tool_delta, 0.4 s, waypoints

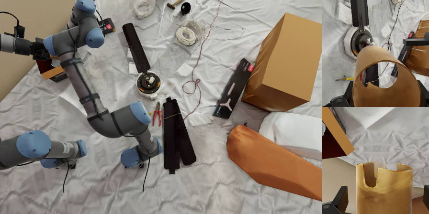R -492 762 546, -62 77 -17, 27 -1 -96, 87. L -540 757 531, 74 65 20, 62 -76 16, 68. Camera 1318, 0 95 30, 100 0 0

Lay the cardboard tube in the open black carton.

R501500448500500500456 L500500500500500500460
